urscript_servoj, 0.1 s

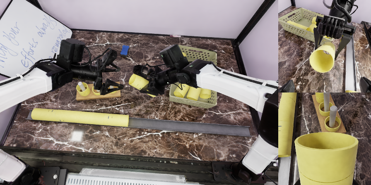R joints 42 111 81 -23 -29 -32, 337 -32 129, 11 71 -69, 98 -18 -3, 52. L joints -30 101 71 -10 49 20, 335 66 196, 7 -90 -43, -97 -16 20, 89. Camera 0 5 724, 45 -3 -89, -2 -100 2
servoj([0.7352, 1.9424, 1.4182, -0.4081, -0.5110, -0.5580]) # right
rq_move(111) # right
servoj([-0.5154, 1.7632, 1.2317, -0.1659, 0.8519, 0.3507]) # left
rq_move(8) # left

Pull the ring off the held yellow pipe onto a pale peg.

servoj([0.7615, 1.9750, 1.4022, -0.3362, -0.5492, -0.5864]) # right
rq_move(223) # right
servoj([-0.5096, 1.8076, 1.2530, -0.1777, 0.8990, 0.3211]) # left
rq_move(6) # left
